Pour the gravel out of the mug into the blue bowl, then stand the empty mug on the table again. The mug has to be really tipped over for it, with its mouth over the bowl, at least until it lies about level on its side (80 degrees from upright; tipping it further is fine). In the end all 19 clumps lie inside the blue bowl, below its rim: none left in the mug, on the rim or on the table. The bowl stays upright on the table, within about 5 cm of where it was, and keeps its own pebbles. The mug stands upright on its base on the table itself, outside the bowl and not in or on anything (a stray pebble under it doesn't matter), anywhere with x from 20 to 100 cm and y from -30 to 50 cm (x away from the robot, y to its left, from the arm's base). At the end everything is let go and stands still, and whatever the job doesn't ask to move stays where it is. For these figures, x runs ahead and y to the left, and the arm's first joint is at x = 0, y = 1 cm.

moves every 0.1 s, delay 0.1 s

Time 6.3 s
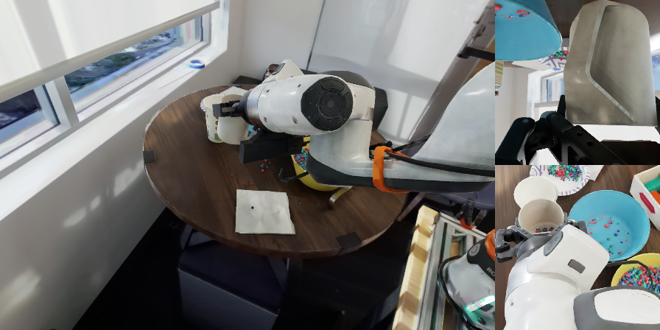C540 R505585401466551579408498462079e606516280

R517458501498498489490
R527479510502496481490
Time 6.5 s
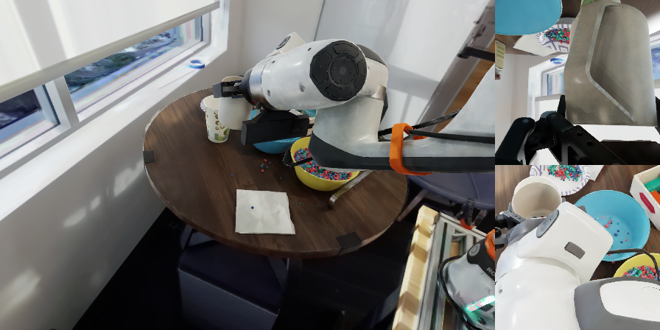C540 R505575400467551579408499461079e611511281

R535493518505495475490
R543505525508494469490
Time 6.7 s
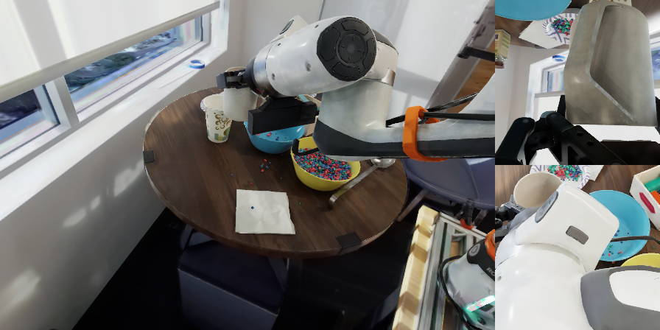C540 R508570402469552580409507460079e613508282

R550511529510493465490
R552514530510493463490
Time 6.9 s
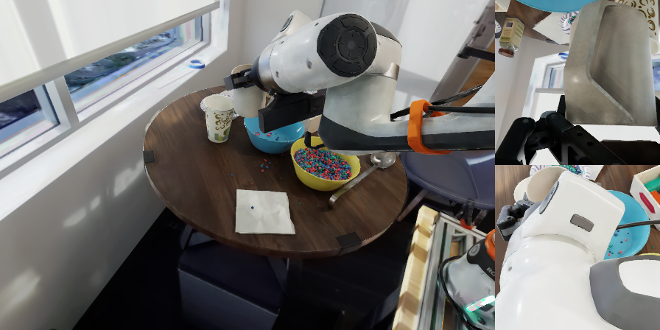C540 R512571405474552582412521458079e614507283

R551514531510493462490
R543510527508495467490
